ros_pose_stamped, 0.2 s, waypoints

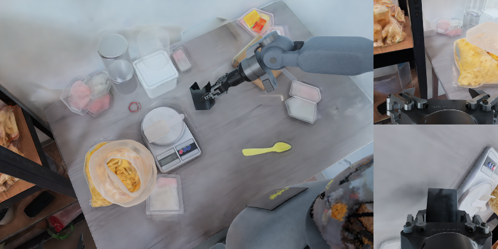R 500 -113 64, 25 66 -71, -48 72 50, 55. L 297 461 104, 75 -29 -60, -36 -93 0, 103. Camera 127 163 951, 32 -18 -93, -49 -87 0
right_pose: {position: {x: 0.5000, y: -0.1129, z: 0.0642}, orientation: {x: -0.194, y: 0.904, z: 0.321, w: 0.205}}
right_gripper: {position: 0.0552}
left_pose: {position: {x: 0.2973, y: 0.4614, z: 0.1039}, orientation: {x: 0.879, y: -0.162, z: 0.441, w: 0.082}}
left_gripper: {position: 0.1032}

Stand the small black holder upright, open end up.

right_pose: {position: {x: 0.4984, y: -0.1130, z: 0.0650}, orientation: {x: -0.278, y: 0.855, z: 0.322, w: 0.298}}
right_gripper: {position: 0.0419}
